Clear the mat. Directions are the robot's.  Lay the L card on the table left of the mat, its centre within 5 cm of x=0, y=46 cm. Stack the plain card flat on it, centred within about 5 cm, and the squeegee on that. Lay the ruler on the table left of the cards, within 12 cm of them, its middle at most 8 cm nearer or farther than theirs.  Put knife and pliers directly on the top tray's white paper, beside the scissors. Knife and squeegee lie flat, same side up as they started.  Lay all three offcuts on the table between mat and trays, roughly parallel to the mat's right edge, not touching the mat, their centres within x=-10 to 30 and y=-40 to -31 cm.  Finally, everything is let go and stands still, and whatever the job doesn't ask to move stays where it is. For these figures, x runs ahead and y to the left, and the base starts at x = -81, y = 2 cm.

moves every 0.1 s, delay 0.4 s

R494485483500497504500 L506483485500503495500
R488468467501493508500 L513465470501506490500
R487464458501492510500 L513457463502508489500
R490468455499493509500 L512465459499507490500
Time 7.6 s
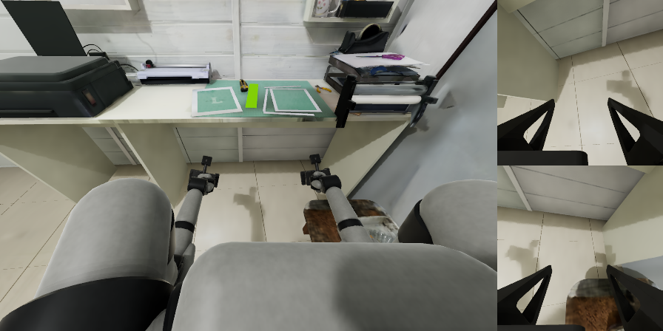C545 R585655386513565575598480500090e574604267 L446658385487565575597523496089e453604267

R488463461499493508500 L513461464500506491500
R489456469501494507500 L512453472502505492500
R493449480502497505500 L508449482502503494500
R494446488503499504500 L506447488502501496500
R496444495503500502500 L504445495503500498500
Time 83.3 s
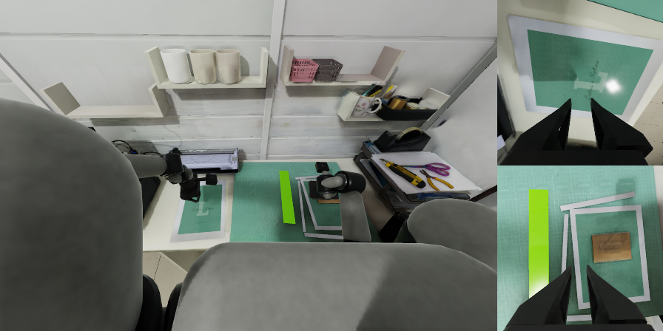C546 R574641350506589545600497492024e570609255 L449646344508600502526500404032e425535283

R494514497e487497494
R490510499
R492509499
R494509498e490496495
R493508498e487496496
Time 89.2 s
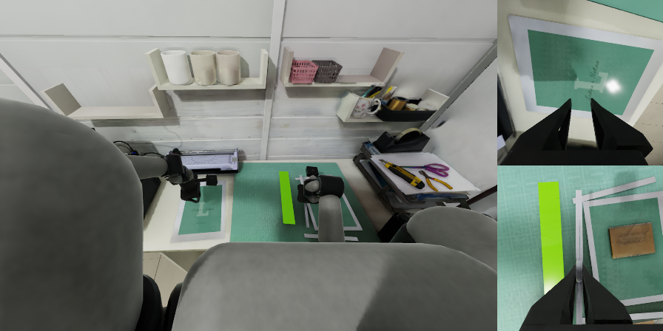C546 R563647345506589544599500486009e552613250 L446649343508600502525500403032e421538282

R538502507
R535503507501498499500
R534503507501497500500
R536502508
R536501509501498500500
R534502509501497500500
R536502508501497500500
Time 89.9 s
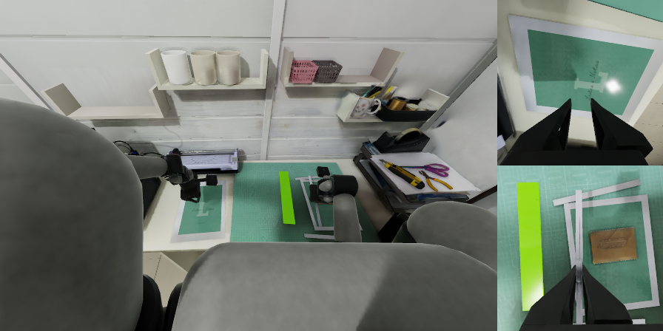C546 R577649346506590544599499489009e562612251 L446649343508600502525500403032e421538282

R536502508
R537501509502498500500
R535501509502497500500e528486503
R535501508e529485504
R539500507501498499500
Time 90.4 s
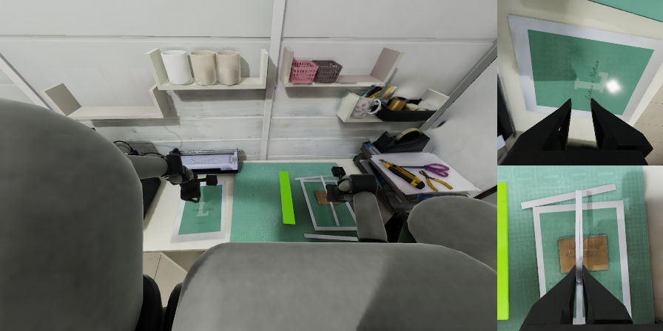C546 R595652349504590544600500492009e576608252 L446649343508600502525500403032e421538282

R539500508
R537500508501498500500
R535500509501497500500
R534499508
R522497506
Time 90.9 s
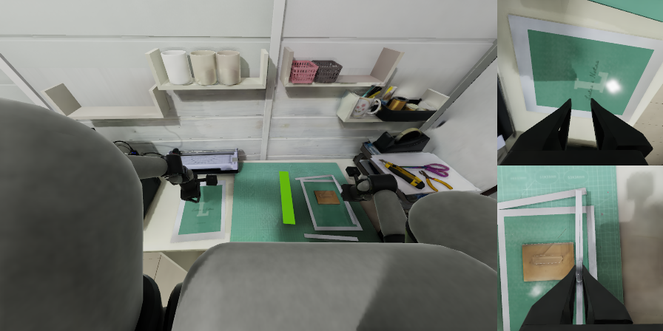C546 R613654351503590544600499495009e588602254 L446649343508600502525500403032e421538282

R517498505501498500500
R516499506
R518499505
R512498506
R510499504
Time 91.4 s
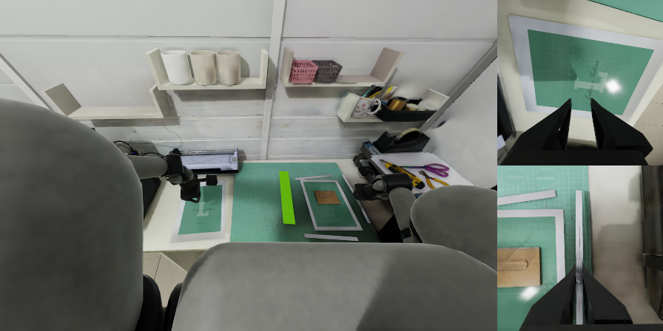C546 R628655353502590544600499498009e596596257 L446649343508600502525500403032e421538282

R509499503
R508499503501498500500
R507499503
R507498503
R507498504
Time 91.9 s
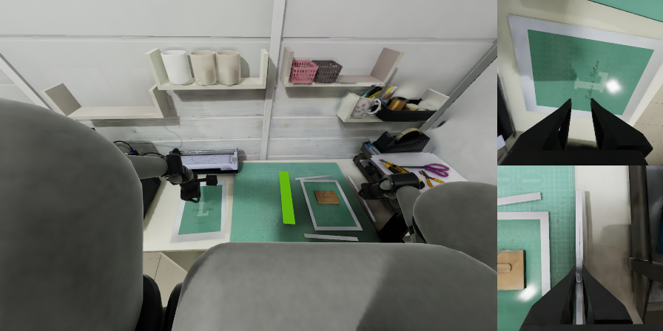C546 R635656354502590544600499498009e599593260 L446649343508600502525500403032e421538282

R503498504
R501498502
R499498502
R499498502
R499499502
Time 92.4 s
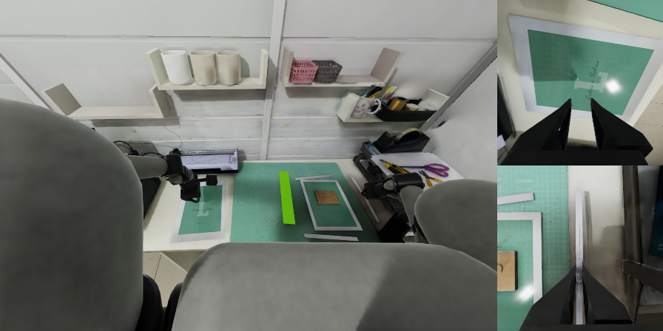C546 R638656355501589545600499499009e600591261 L446649343508600502525500403032e421538282

hold
R500499502
R500499501
hold
hold
R501502500
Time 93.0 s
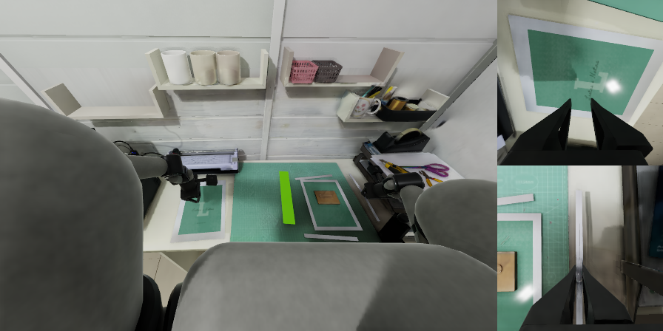C546 R638656355501589545600499499009e600591261 L446649343508600502525500403032e421538282

R501505499
R500505499
R500506499
R499507500
R499506500
R498504501
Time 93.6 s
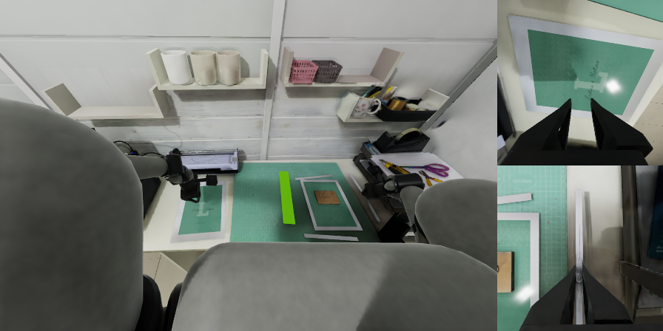C546 R639657355501589545600499500009e600591262 L446649343508600502525500403032e421538282

R499503501
R498503501
R499503501
R498502500
R499501500
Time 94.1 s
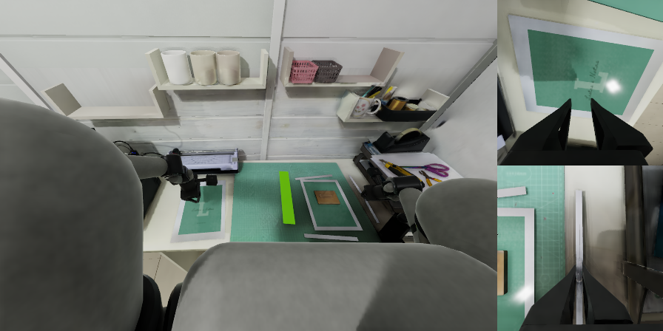C546 R640659355501589545600499500009e600591262 L446649343508600502525500403032e421538282

R499501500500500500514
R499500501500500500510
R498500501500500500505
hold
hold
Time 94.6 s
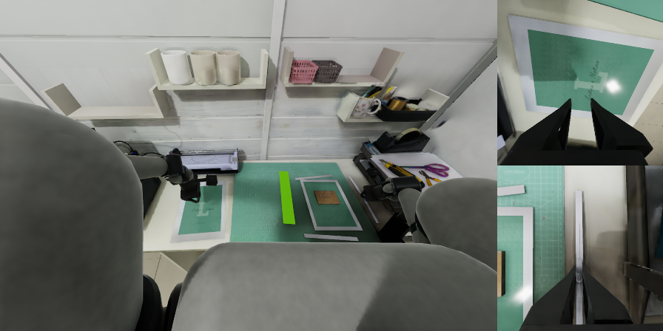C546 R640660355501589545600499500012e599591262 L446649343508600502525500403032e421538282

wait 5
R500493500
R499487499
R491472499
R485461498500500500500
R475473499501498500500
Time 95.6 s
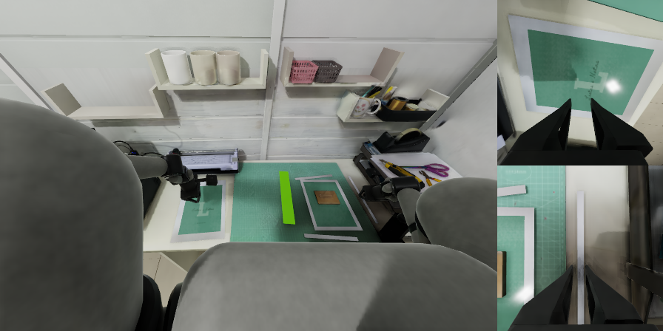C546 R639660355500589545600499500020e599591262 L446649343508600502525500403032e421538282

R469490499500497500500
R465501495499498501500
R461502497500498501500
R462498500
R463498500500498501500
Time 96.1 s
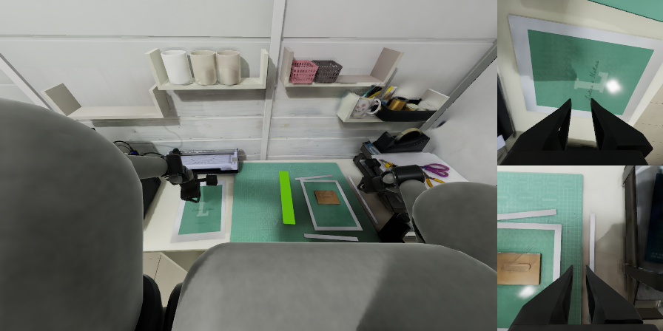C546 R630647357500588547600499503020e599592259 L446649343508600502525500403032e421538282

R463498499
R465498499500498500500
R464498499500497500500
R465498499
R466498499500499500500
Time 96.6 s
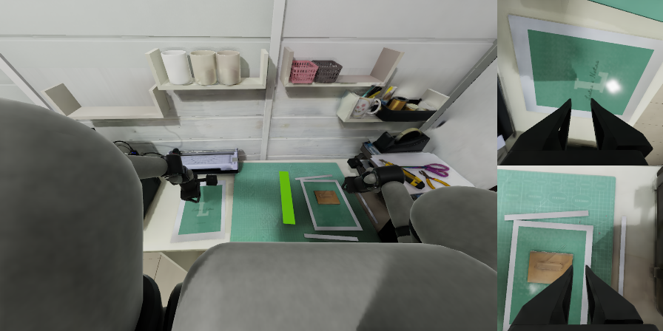C546 R611647357497588547600500507020e594598256 L446649343508600502525500403032e421538282

R464497500501498500500
R465498499501498500500
R465498499500498500500
R468498499e490503502
R480497499500499500500
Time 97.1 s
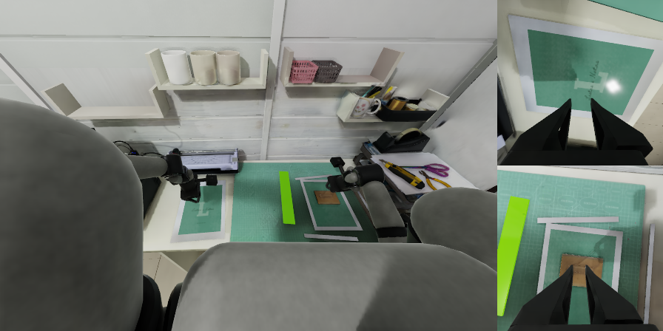C546 R592646358494587548599500512020e588602257 L446649343508600502525500403032e421538282

R485496500
R485497500500499500500
R483497500
R487497500500499500500
R491497501
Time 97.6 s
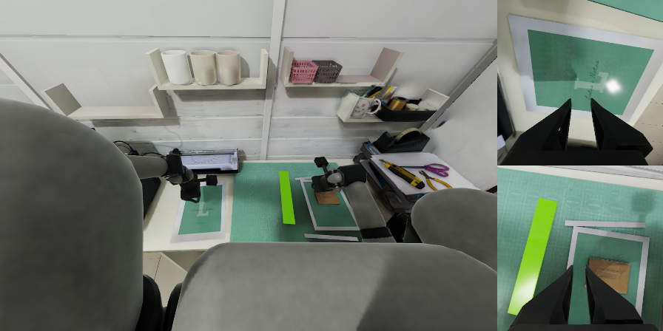C546 R577645358493587548599500515020e582604257 L446649343508600502525500403032e421538282

R493497500
R494497500
R494498500
R494498499500499499500
R494498499e503498500
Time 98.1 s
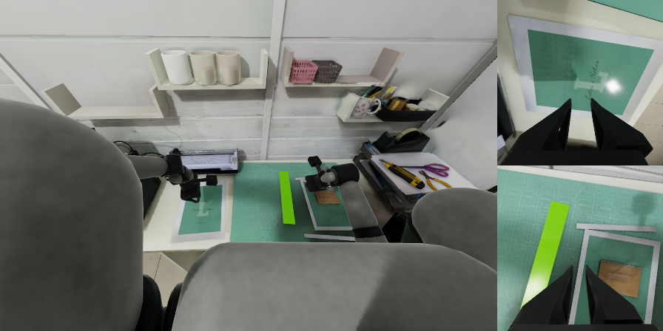C546 R570645359491587549599501517020e579605258 L446649343508600502525500403032e421538282

R498498499
hold
R503500499
R503500499
R502499500
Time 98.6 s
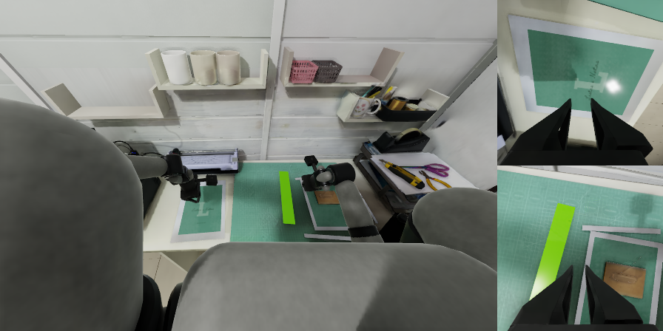C546 R566644359491587549598501518020e578606259 L446649343508600502525500403032e421538282

hold
hold
hold
hold
B501495500
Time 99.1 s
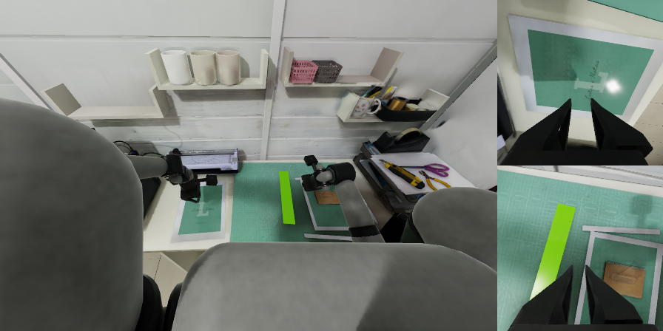C546 R566644359491587549598500518020e579605259 L446649343508600502525500403032e422538282

B503490500
B504486500
B505483500
B506482500
B506482500
B506482500
B506482500
B506482500
B506482500
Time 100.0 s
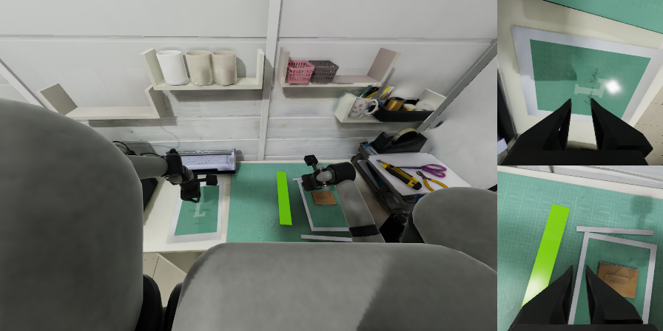C546 R566643358492587549598500517020e577605258 L445649342508600502524500403032e420538281

B506482500
B506482500
B506482500
B506482500
B506482500
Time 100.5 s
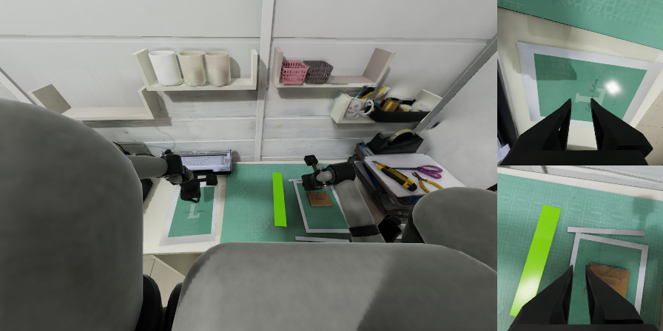C546 R565644360490587549598500520020e578606260 L444649341508600503527500404032e421538280

B506482500
B506482500
B506482500
B506482500
B506481500
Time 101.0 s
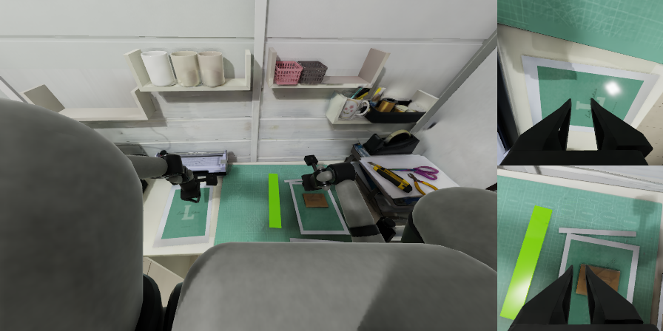C545 R566643362491587549598500518020e578604261 L445648345508600502525500403032e421537284

B506481500
B506481500
B506482500
B506482500
B506482500
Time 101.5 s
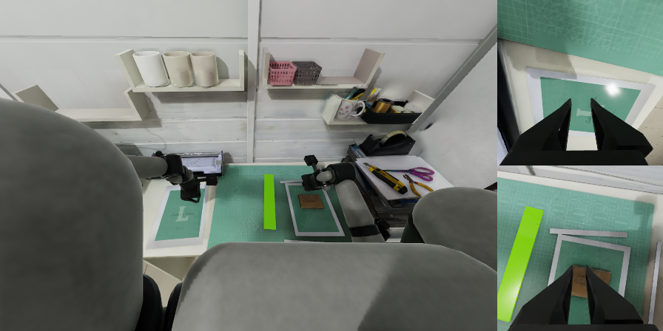C545 R565640360491587549598500519020e578601260 L445645343508600502525500403032e421534282

B506482500
B506482500
B506482500
B506482500
B506482500
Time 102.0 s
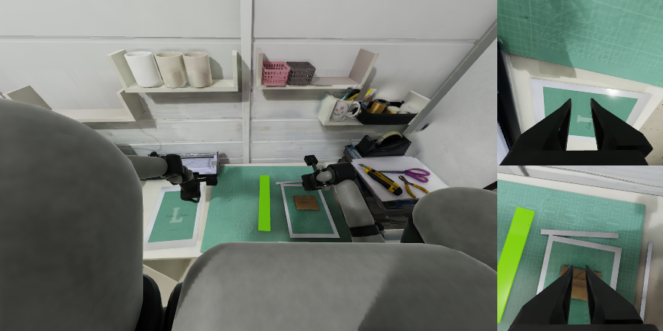C546 R566643359491587549598500519020e579605259 L445648342508600502525500403032e421537281

B506482500
B506482500
B506482500
B506482500
B506482500
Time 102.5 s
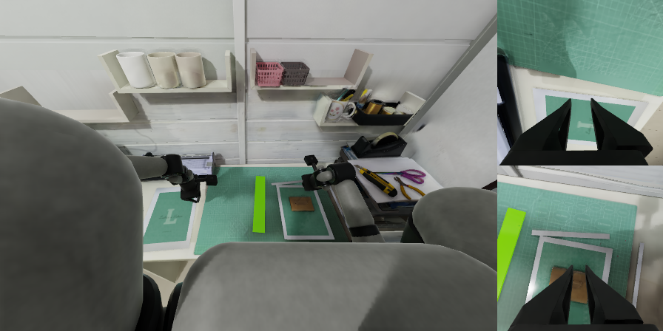C546 R566643359491587549598500518020e578604259 L445648343508600502525500403032e421537282

B506482500
B506482500
B506482500
B506482500
B506482500
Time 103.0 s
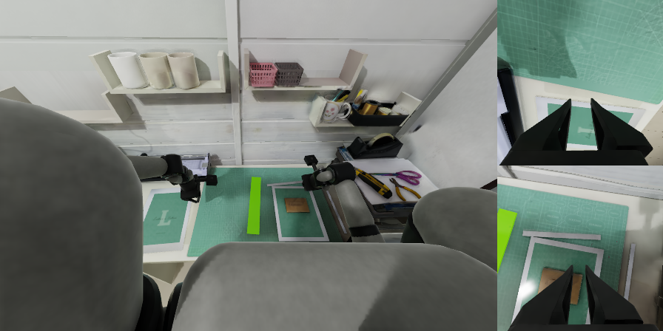C545 R566644360491587549598500518020e578605260 L445649343508600502525500403032e421538282

B506482500
B506482500
B506482500
B506482501
B506481500
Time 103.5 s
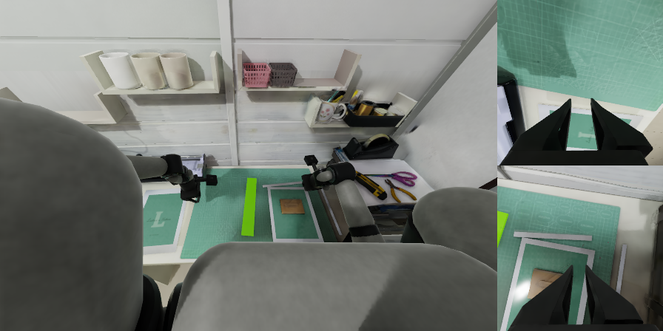C546 R567643359491587549598500518020e580605259 L447648342508600502525500403032e423538281

B506481500
B506481500
B506482500
B506482500
B504487500
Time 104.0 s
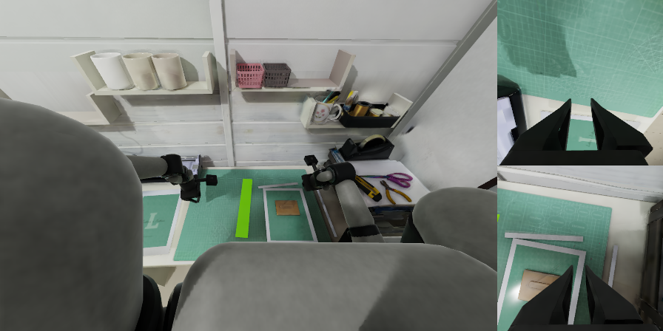C546 R570640361491587549598500518020e582602261 L449646344508600502525500403032e425535283

B503492500
hold
hold
hold
hold
